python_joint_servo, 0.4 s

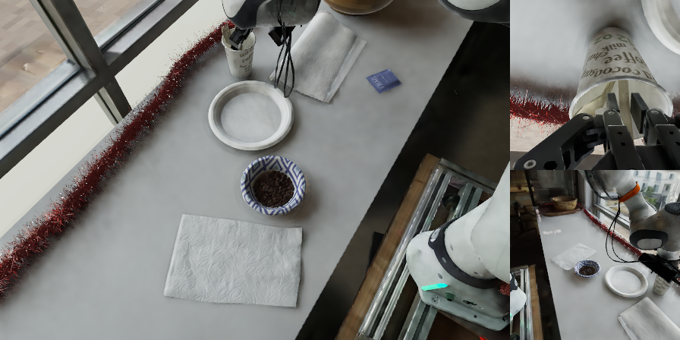R joints -23 28 4 -112 21 159 -43, 667 -221 103, 37 3 -93, -9 100 0, 19. Camera 247 339 750, 25 -37 -89, -84 -54 -1
arm.servo_j([-0.399, 0.489, 0.072, -1.946, 0.375, 2.783, -0.747])
arm.gripper.move(0.019)

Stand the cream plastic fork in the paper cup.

arm.servo_j([-0.432, 0.404, 0.079, -1.949, 0.400, 2.649, -0.754])
arm.gripper.move(0.030)
